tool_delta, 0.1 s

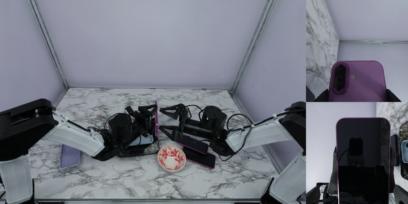R 44 453 439, -94 2 35, 1 100 -2, 94. L 13 464 483, 63 1 78, -1 -100 2, 71. Camera 652, 1 64 77, 100 -2 0

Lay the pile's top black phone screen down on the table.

R523509438497530501501 L496503505501494509484
